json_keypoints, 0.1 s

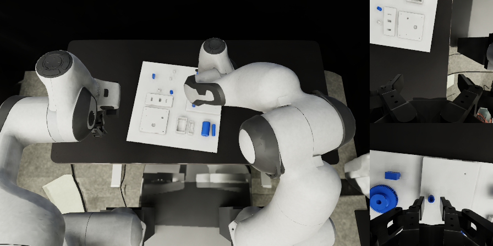R 540 -83 68, 0 0 -100, -100 5 0, 26. L 329 255 327, 0 -1 -100, -100 -2 0, 85. Camera 62 6 1108, 31 0 -95, 0 -100 0
{"right": {"points": [540.0, -83.0, 187.8, 563.1, -84.3, 67.8, 517.1, -81.9, 67.8]}, "left": {"points": [328.7, 255.3, 447.5, 276.6, 253.8, 327.3, 381.6, 255.4, 327.7]}}

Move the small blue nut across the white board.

{"right": {"points": [540.5, -81.5, 184.5, 563.9, -83.1, 64.5, 517.8, -80.7, 64.4]}}
